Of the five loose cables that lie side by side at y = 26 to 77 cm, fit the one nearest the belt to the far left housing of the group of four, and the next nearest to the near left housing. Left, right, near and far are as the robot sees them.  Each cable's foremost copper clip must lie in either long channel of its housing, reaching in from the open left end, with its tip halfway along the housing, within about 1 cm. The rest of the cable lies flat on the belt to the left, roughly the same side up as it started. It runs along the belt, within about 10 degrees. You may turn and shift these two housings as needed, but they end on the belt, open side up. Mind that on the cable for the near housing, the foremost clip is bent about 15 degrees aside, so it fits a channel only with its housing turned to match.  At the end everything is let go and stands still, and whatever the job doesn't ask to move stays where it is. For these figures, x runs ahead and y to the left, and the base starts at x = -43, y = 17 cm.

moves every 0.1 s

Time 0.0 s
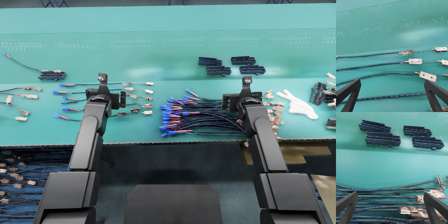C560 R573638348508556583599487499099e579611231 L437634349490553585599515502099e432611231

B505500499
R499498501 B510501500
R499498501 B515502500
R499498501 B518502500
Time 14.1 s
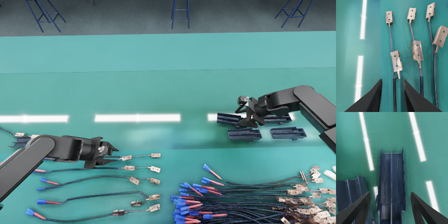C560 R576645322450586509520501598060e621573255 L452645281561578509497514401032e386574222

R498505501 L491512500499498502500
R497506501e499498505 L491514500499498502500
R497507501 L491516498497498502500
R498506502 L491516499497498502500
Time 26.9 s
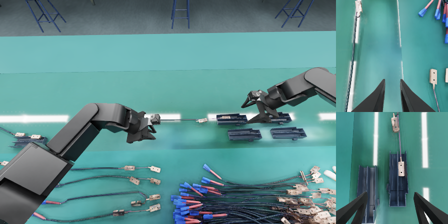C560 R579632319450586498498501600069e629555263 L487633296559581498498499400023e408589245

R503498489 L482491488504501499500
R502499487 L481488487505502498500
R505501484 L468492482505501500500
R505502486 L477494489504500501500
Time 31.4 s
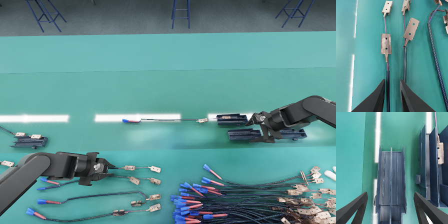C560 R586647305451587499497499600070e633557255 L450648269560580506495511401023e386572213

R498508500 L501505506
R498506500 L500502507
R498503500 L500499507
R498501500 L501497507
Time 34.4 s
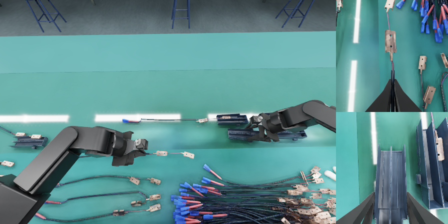C560 R585649305450587504506499600045e633559253 L482632280559581501496505400004e402589228

R500498499500503500500 L534502511496500500497
R501498499500503500500 L535502509496500499497
R501498501500503500500 L534503510497500500497
R501498501500504500500 L534502509496500500497
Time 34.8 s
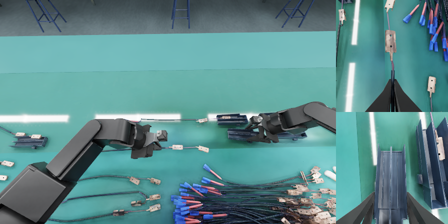C560 R584649304450587505509500600045e633559252 L496632285559580499496501400004e412594236

R502498502500504500500 L535501510496500500497
R502498501500503500500 L535502511496500500497
R502498502501503500500 L535502510496500500497
R502498501501504500500 L535502509496500500497
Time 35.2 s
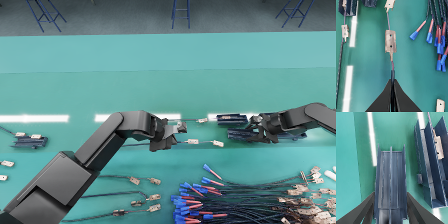C560 R584649304450586506512500599045e633559251 L510632290560580496497497400004e423598245

R502498500500504499500 L535502509495501500497
R503498501500503499500 L535502510495500500497
R503499502500503500500 L534503511496500501497
R503499501500504500500 L533505510496500501497
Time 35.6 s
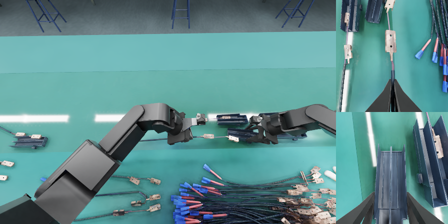C560 R584649304450586508515500599045e634559250 L525631295560579492496492400004e436599253

R503499501500504499500 L533505510496500501497
R503499501500503499500 L527512514497500502497
R503499501500503499500 L520517515
R504500501500503499500 L512519513497500502497
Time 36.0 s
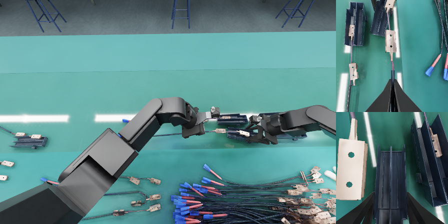C560 R584649304451586509518500598045e634560249 L536633301561579490497490401004e446598260

R503500501500503500500 L508517509497500502497
R503500500 L507514507498500502497
R503500500 L505512505
R503500501500502499500 L501511504
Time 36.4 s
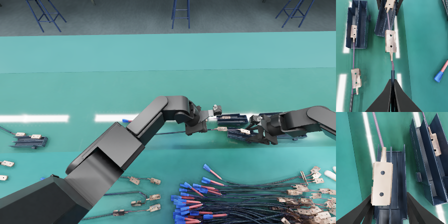C560 R584649304451586510520500598045e634560248 L539637304561579489497489401004e449597264

R503500501 L499511504
R502500500501502500500 L499510504
L500509503
R500500500500502500500 L500509503e499494510
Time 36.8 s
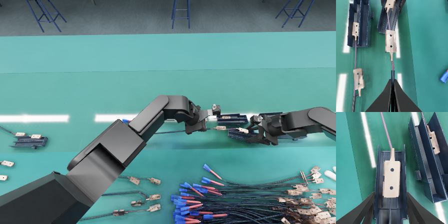C560 R584649304451586511521500598045e634559248 L539640306561579489497488401004e450596266

L500509502e499493510
L496508502
L495506501
L495505500
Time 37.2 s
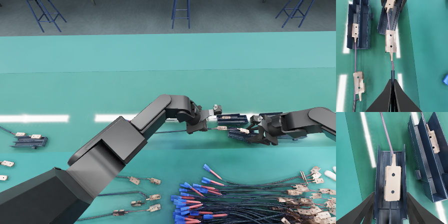C560 R585649304451587511522500598045e634560247 L540641306560579489496489401004e450594268

L496505500
L496505500
L496503500
L496502501
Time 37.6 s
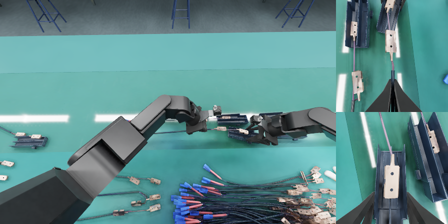C560 R585649304451587511522500598045e634560247 L540642306560579488496488401004e450594268

L497501501
hold
hold
hold
L500501501
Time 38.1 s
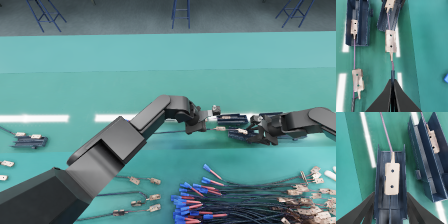C560 R585649304451587511522500598045e634560247 L539642306560579488496488401004e450594269

L500503503
L500505505
L500507506
L501508504
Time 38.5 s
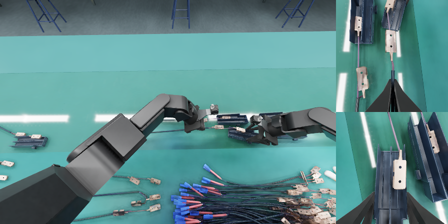C560 R585649304451587511522500598045e634560247 L538644309560579489497488401004e450593270

L502509502
L502509499501500501497
L503508498503500501497
L502506497
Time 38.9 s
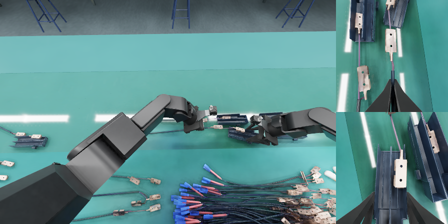C560 R585649304451587512522500597045e634560247 L538646310560579490497490401004e450592271

L502508495507500500497
L502510494511500500497
L500500500500500500497 B500500500
L500500500500500500496
